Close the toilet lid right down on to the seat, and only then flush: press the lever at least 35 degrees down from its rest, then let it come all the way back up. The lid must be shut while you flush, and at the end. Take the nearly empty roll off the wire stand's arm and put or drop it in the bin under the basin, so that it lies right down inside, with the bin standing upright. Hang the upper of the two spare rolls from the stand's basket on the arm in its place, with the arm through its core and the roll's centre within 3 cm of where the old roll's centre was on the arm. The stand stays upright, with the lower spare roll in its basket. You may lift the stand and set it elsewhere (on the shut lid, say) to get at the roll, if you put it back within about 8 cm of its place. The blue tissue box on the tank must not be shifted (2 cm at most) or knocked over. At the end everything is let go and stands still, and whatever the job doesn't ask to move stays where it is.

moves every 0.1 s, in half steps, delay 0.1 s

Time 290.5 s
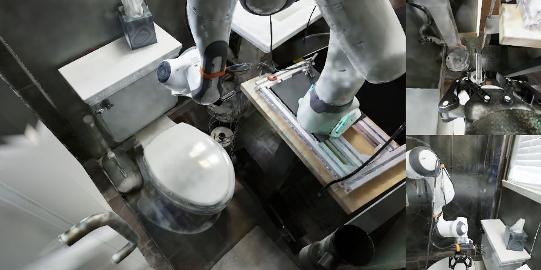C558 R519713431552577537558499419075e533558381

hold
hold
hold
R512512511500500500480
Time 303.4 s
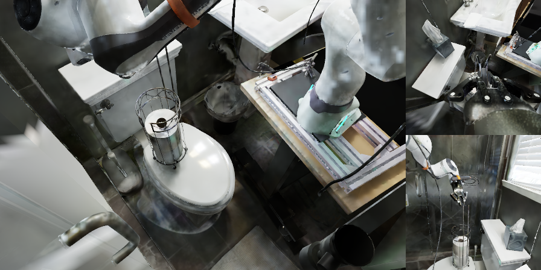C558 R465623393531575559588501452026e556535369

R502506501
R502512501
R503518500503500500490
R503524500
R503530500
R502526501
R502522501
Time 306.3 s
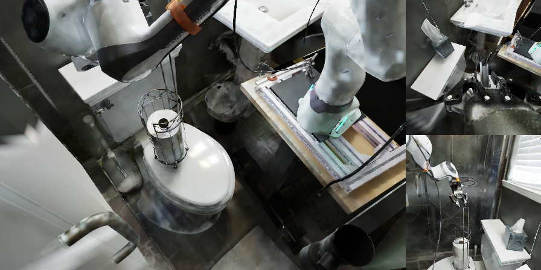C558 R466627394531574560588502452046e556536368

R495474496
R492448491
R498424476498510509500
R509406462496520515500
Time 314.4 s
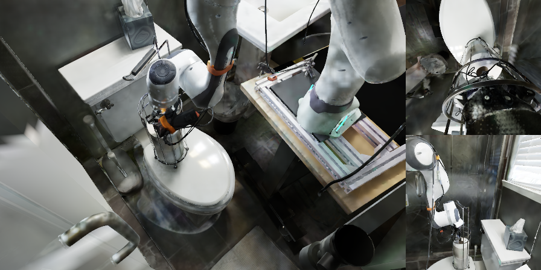C558 R466707392487596523413500450000e538551380

R493530510
R494524508501502498500
R494520508
R494518508
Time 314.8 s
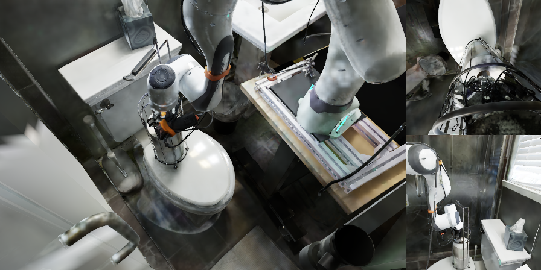C558 R466711392488597523413501450000e535555380

R495516506502504501500
R495516506
R498516506
R496510505
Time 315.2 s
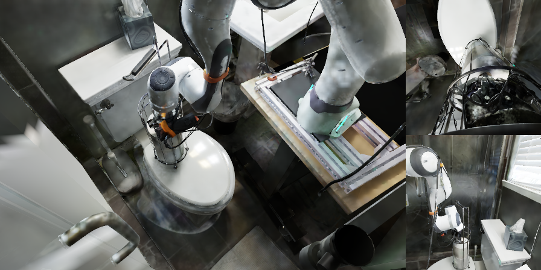C558 R466714393488597523413500451000e534556380

R496506502
hold
hold
hold
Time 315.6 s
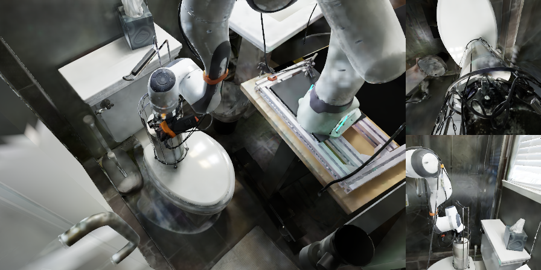C558 R466715394487597523413500451000e533558380

hold
hold
hold
R500498500501502498536
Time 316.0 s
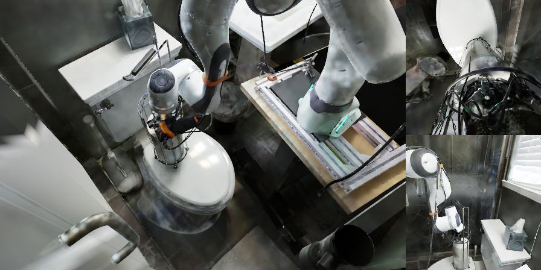C558 R465715393487596524412500452000e533558378

R503500500501502498536
R502500501501500498534
R503500500501500498524
R502500501501500498519
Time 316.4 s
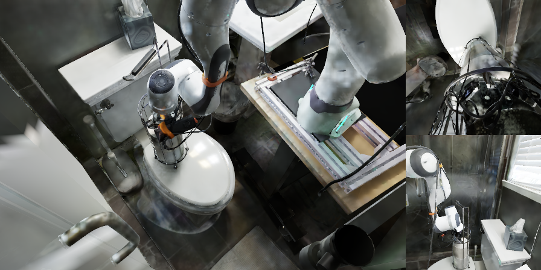C558 R465715393487596524412500453017e533558378

R502500501501500498519
R502500501501500498519
R502500501501500498519
R502500501501500498519
R502500501501500498519
R502500501501500498519
R503500500501500498519
R503500500500500497519
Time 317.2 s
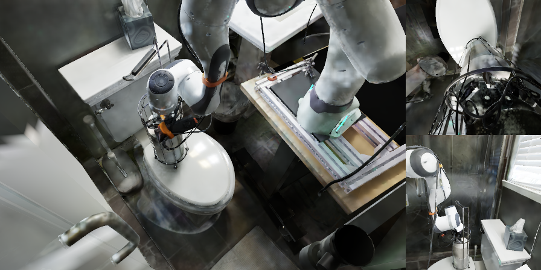C558 R465715394488596524412501453017e533558378

R503500500498500499519
R503500500498500499519
R503500500498498499519
R503500500498498499519
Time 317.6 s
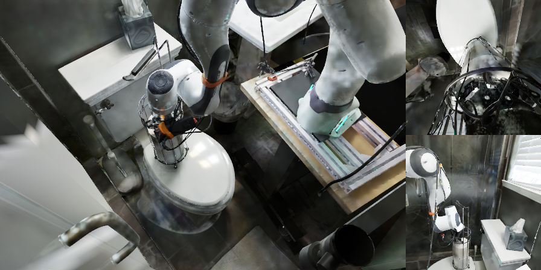C558 R465715394488596525412501453017e533558378

R501490498498498499519
R501482498499498502519
R500462497499496502519
R499442494499494502519
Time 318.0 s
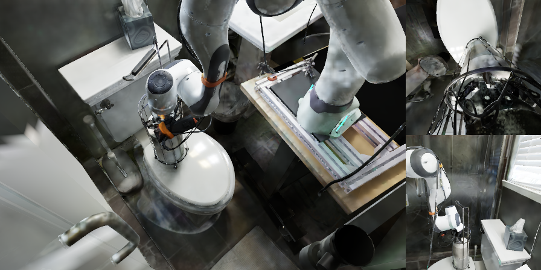C558 R465715393488596525412502452017e533557378

R500416493498496503519
R502396494499498504519
R506382495500500507519
R512378494501504508519
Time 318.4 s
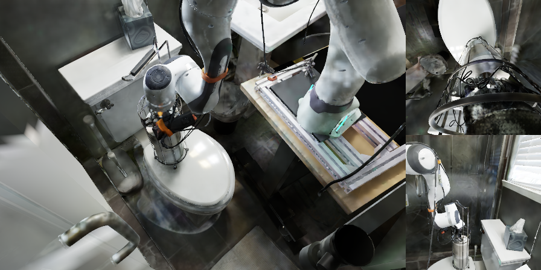C558 R464706392487596525413501451017e538551379

R520370493503506510519
R524364491504508511519
R528356489506510515519
R530350490508512519519
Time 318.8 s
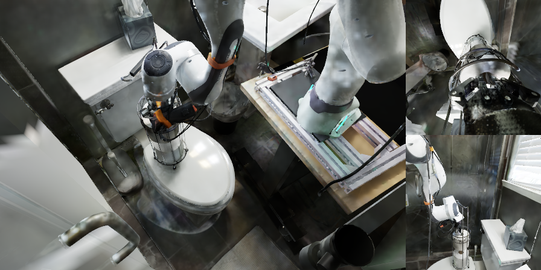C558 R464690391484595527412499452017e548541378

R534348491512508521519
R534346491514504525519
R536346489515500526519
R537348490515498526519
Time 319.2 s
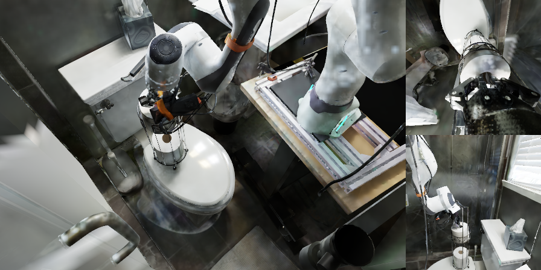C558 R466671389477591534412495453017e562531378

R554360481514498525519
R572372471512498521519
R588408459505500516519
R595438449499504512519
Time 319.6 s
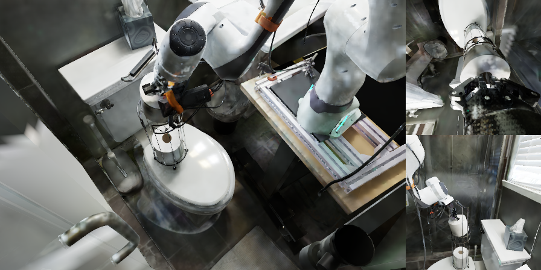C558 R471656386470587540413492451017e577525380

R599462444495506506519
R575476459495506506519
R567492453490512503519
R563502445484518501519
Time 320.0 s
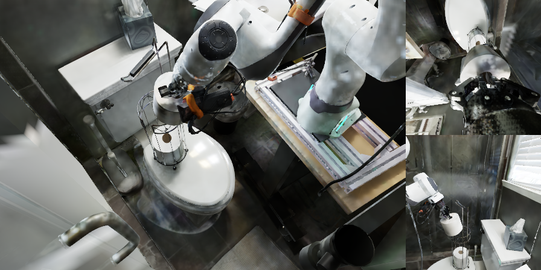C558 R484651379470586540412491453017e589522383

R567512433481524498519
R552506444484520498519
R551508441484520498519
R553510439482522497519
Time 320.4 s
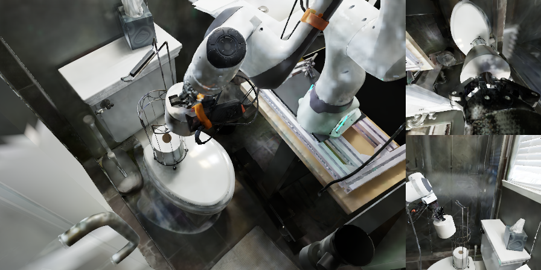C558 R493654370477590537408492462017e592521383

R560514433481526496519
R548510446486522499519
R546518445486522499519
R545528443484524498519
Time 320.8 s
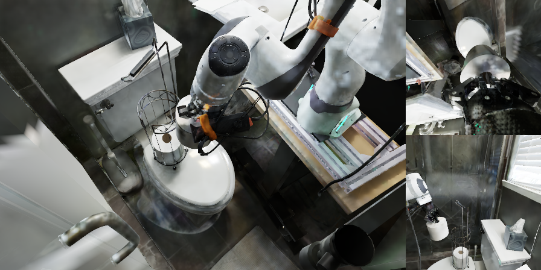C558 R500658362484593532404493471017e592521382

R549540437482526494519
R535534449485522496519
R519552457486518495519
R505568464486516495519
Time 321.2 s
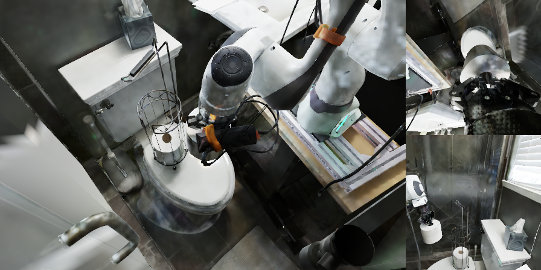C558 R507662356491595528402497480017e590522380

R498586463485516494519
R490572470490514497519
R477576480492510497519
R464580488494506498519
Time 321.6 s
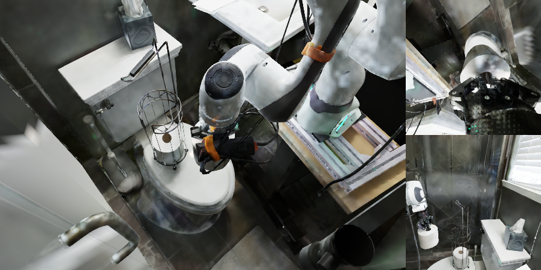C558 R511673353498597525401502486017e582523375

R456590492492506497519
R458572496494504498519
R454578501494502498519
R449582505494502498519
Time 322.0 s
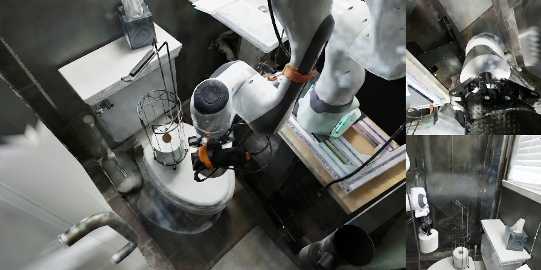C558 R509685352504597524401507488017e569529368

R446590505494502498519
R451574506496502499519
R451578506496500499519
R452584504496500499519
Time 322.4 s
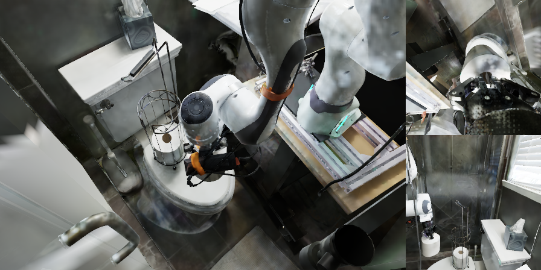C558 R506696353508597523401511488017e558536363

R450592503495500496519
R456574502496502499519
R456580502496504502519
R456586502496506505519
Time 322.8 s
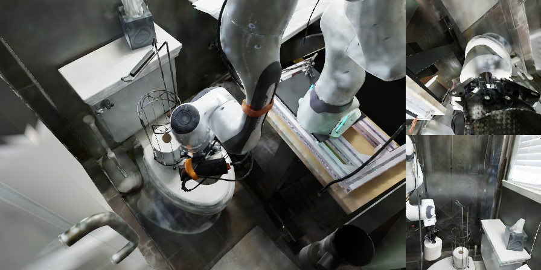C558 R503708354512597523402515489017e549544359

R458594503496508505519
R462576501496506505519
R463582502500510507519
R465586504502512511519
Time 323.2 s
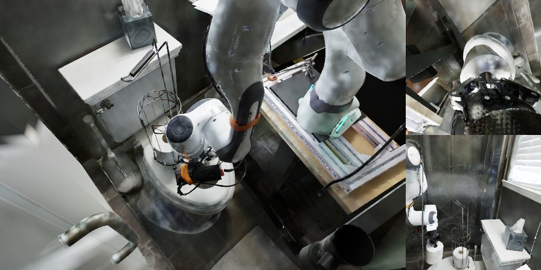C558 R501718355514596522402516492017e542552357

R466594505502516514519
R468576506504514515519
R468580509506518519519
R468582509509522522519
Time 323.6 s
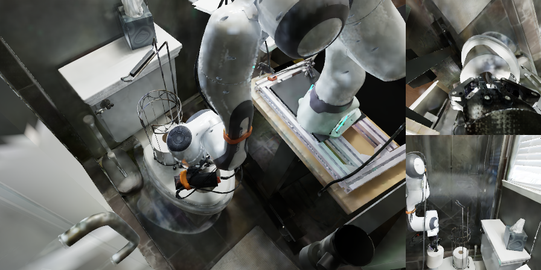C558 R501730355514597522401515497017e536563353

R468588509509524524519
R470572507509520522519
R468568509509516522519
R466560509507514520519
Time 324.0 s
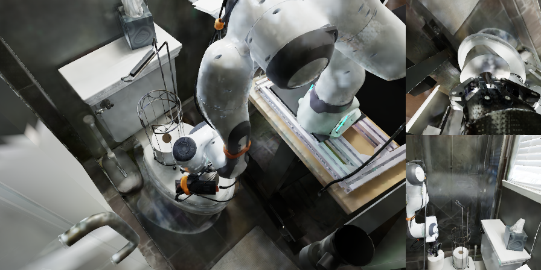C558 R502743356511596525401509508017e534574346

R464552508507514520519
R464544508506512519519
R466536509504510518519
R467528508504508518519
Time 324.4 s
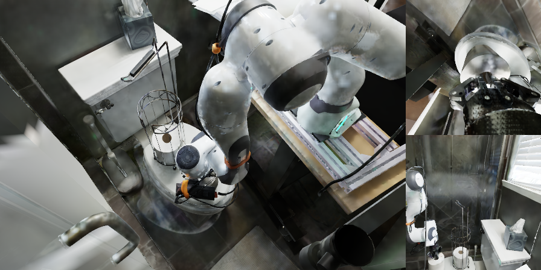C558 R501751357509596527401506514017e533582342

R467516508504506515519
R466512505502504514519
R466510505502504514519
R466512505500502513519
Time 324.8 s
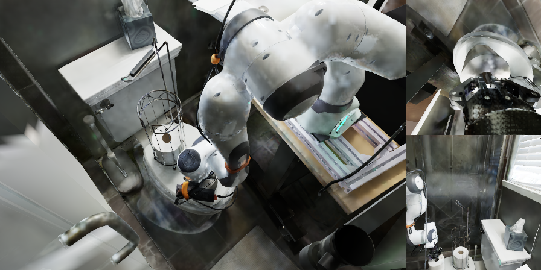C558 R501754357508596527401504516017e533586341

R469514504500502513519
R469514504500502513519
R469508504500502513519
R470504503500502513519
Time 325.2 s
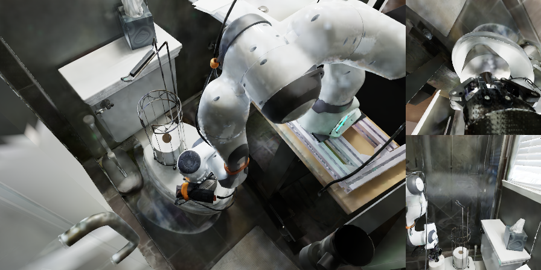C558 R501756357508596527401504516017e532588341

R470500503500502513519
R470500503500502513519
R470500503500502513519
R470500503500502513519
R475498504501500508519
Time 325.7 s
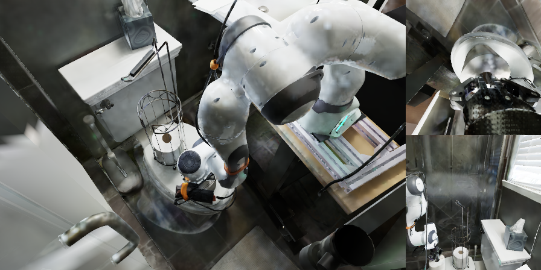C558 R499757357506596527401501517017e533589340

R485498504501500506519
R492496501500500503519
R497496500502500501519
R500498500500500500519
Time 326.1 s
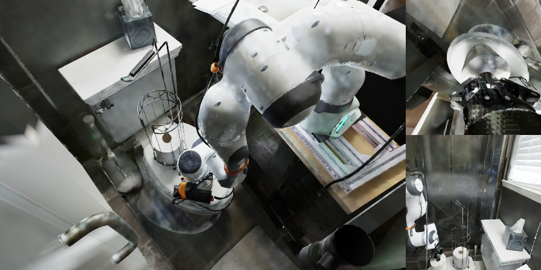C558 R497757357503596528401499517017e533590339

R502498501500500500519
R502498501500500500519
R502498501500500500519
R502498501500500500519
R502498501500500500519
R503498500500500500519
R503498500500500500519
R503498500500500500519
R503498500500500500519
R503498502500500500519
R503498502500500500519
R502498501500500500519
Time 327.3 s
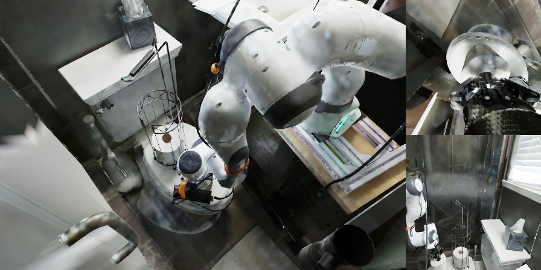C558 R497757357503596528401498517017e533590339

R502498501500500500519
R500498500500500500519
R500498500500500500483
R500498500500500500483
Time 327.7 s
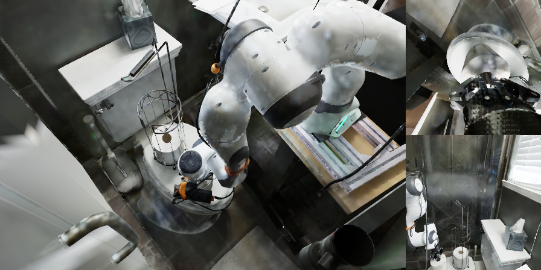C558 R497757358503596528401498517017e533590339

R500498500500500500483
hold
R500498500500500500486
hold
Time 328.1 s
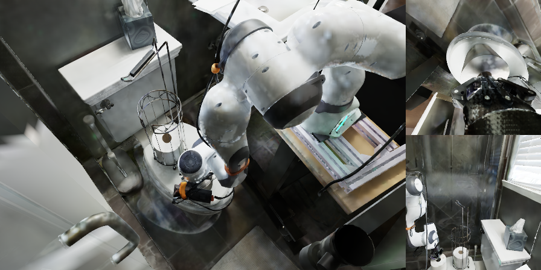C558 R497757358503596528401498517000e533589339

hold
hold
R500500500
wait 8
R500484500
R500468500
R499434494500496497500
R500406490498492496500
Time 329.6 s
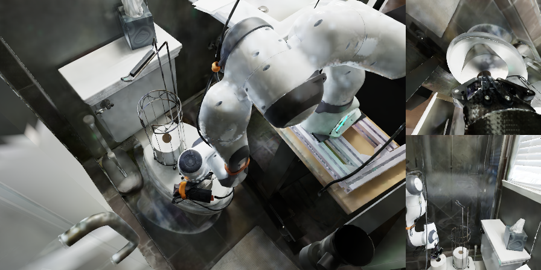C558 R497754357502596527402497517000e534586339

R496382472495476486500
R497366458494464478500
R496360445492454474500
R497360438490450470500
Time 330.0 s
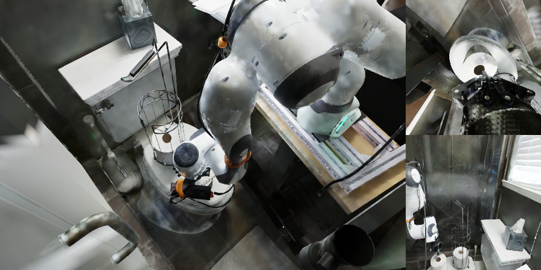C558 R494738352504597525400502505000e537572342

R496362442488450469500
R494364448488448469500
R493366460488448469500
R494368468489446472500
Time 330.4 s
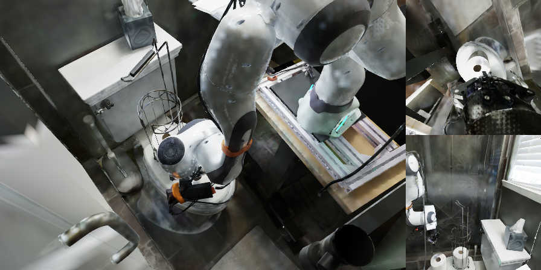C558 R493721342510597522402514484000e541558349

R496370479490446473500
R494370488492444474500
R498370499494444475500
R497368508495444476500
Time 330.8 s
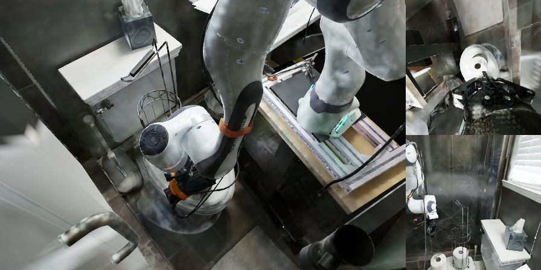C558 R492702338517597519412524460000e547547357

R498368519497444478500
R500366527497442478500
R501366536497442478500
R502366541497442480500
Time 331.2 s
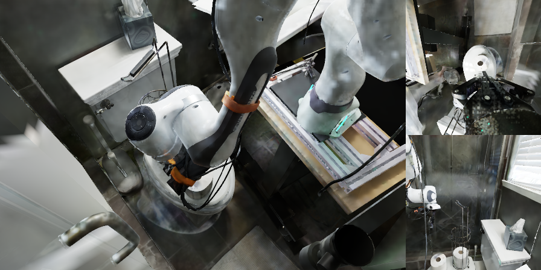C558 R493681339523595522431532435000e557537363

R502366544497442480500
R505366546497442480500
R507366548497444480500
R506364549499444482500
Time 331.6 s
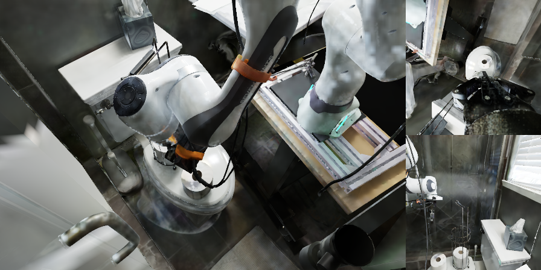C558 R494665344525594525451534420000e565531368

R503364550499444482500
R501364548499442482500
R501362548499442482500
R500362547499442482500
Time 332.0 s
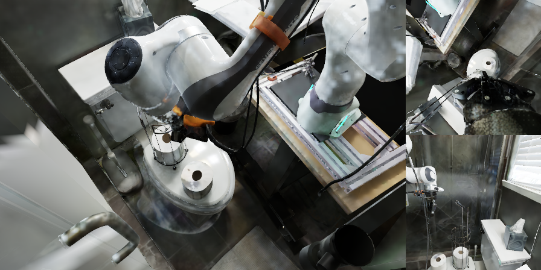C558 R497644350525592530480535409000e576525373

R500362547500444480500
R497362548500444480500
R491370548500444480500
R485378551500444480500
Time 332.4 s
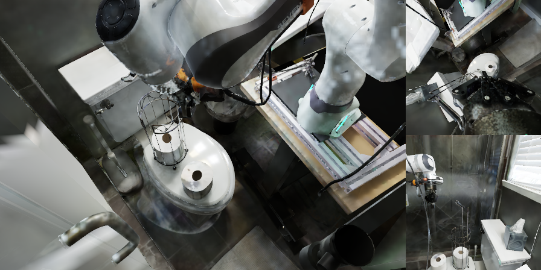C558 R499625356525590535509534406000e585523376

R474394555500446477500
R465408561501448476500
R449430565502450471500
R437446568503450470500
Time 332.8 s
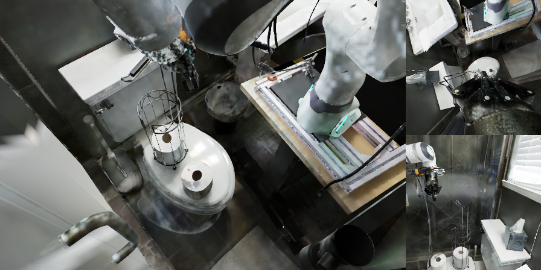C558 R497613362524589539533531411000e588522377

R422466571504452465500
R409482572505454464500
R400496570506456462500
R396506569506458462500
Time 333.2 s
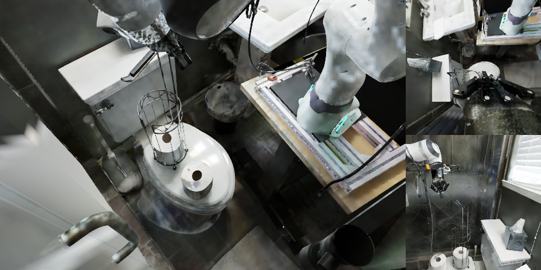C558 R489608373526585545560523423000e582523376

R412506554506468469500
R415506551507470470500
R419502549506472472500
R421500549506472475500
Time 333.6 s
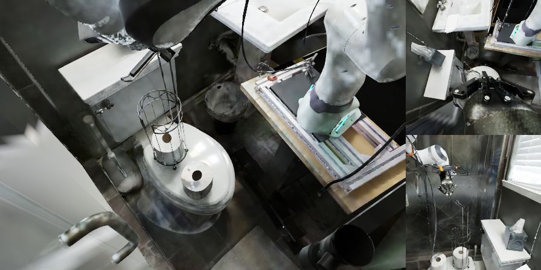C558 R479611380530581551574514434000e571527374

R435496537504480481500
R442496534505484484500
R447494531505486484500
R449494532505486484500
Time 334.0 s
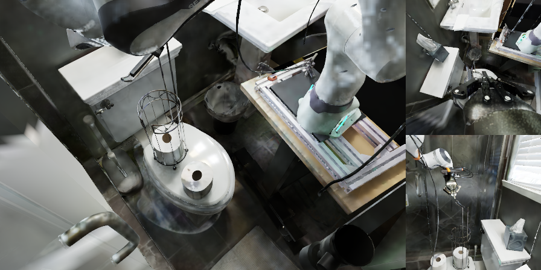C558 R474612383531578554580509441000e565530373

R453494530505488486500
R456496529505488486500
R460494527506490489500
R461494526506490489500
